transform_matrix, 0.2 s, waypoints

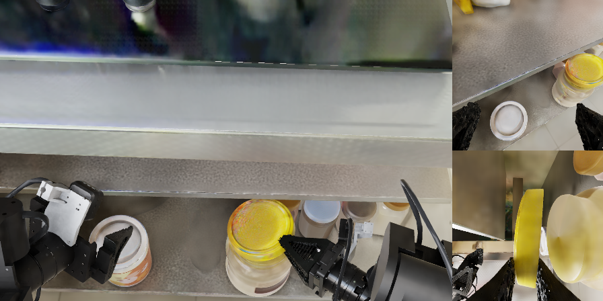R 397 -159 211, 58 81 -10, -2 -11 -99, 21. L 371 127 352, 73 -44 -52, -50 -86 2, 93. Camera 35 -69 1099, 52 2 -85, 3 -100 0
right matrix: 0.816 -0.023 0.578 0.397 -0.576 -0.112 0.810 -0.159 0.046 -0.993 -0.105 0.211; gripper: 0.021
left matrix: 0.457 -0.502 0.734 0.371 -0.247 -0.865 -0.437 0.127 0.854 0.018 -0.519 0.352; gripper: 0.093

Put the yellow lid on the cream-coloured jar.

right matrix: 0.796 -0.075 0.600 0.401 -0.605 -0.098 0.790 -0.159 -0.001 -0.992 -0.124 0.190; gripper: 0.016
left matrix: 0.456 -0.503 0.734 0.371 -0.247 -0.864 -0.438 0.126 0.855 0.019 -0.518 0.352; gripper: 0.094
